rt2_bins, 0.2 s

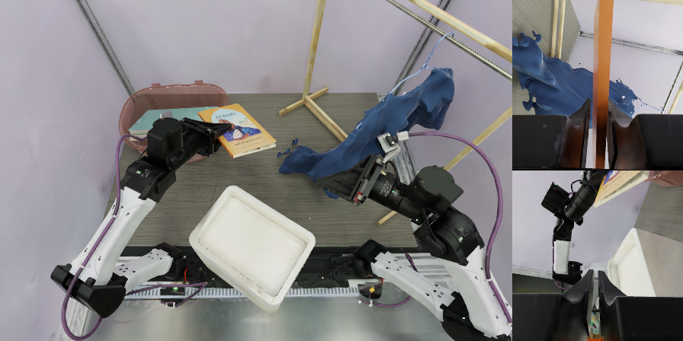R 105 -116 422, 55 83 -6, 30 -26 -92, 7. L 292 112 369, 83 -46 -31, 28 -13 95, 12. Camera -171 22 956, 49 1 -87, -1 -100 -2

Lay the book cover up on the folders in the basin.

0 128 134 122 115 118 134 235 146 141 122 134 133 146 255
